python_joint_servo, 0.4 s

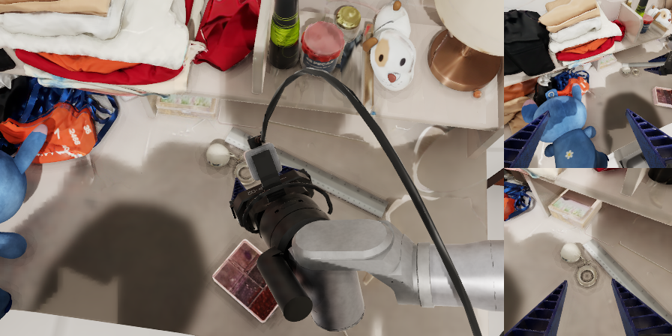R joints -69 -37 93 -106 -4 54 -1, 418 33 80, 65 42 -64, 54 -84 0, 61. L joints 65 51 68 -129 125 52 135, 247 421 343, 76 -30 -58, -36 -93 2, 103. Camera 150 2 882, 33 5 -94, 14 -99 0
right.servo_j([-1.202, -0.643, 1.627, -1.854, -0.069, 0.947, -0.023])
right.gripper.move(0.061)
left.servo_j([1.131, 0.886, 1.193, -2.251, 2.179, 0.903, 2.360])
left.gripper.move(0.103)

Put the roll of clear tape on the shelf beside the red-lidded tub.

right.servo_j([-1.199, -0.617, 1.620, -1.842, -0.069, 0.976, -0.018])
right.gripper.move(0.062)
